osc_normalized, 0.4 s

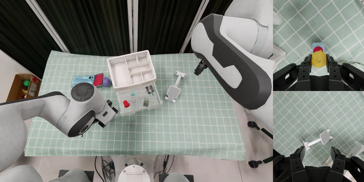R 497 -308 321, 0 0 -100, -75 66 0, 55. L 330 126 103, 1 0 -100, -79 62 -1, 28. Camera 166 -40 848, 38 0 -93, 3 -100 1

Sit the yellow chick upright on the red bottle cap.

[0.000, 0.000, 0.000, 0.000, 0.000, 0.000, -0.31, -0.001, -0.003, -0.065, 0.000, 0.000, 0.000, 0.99]
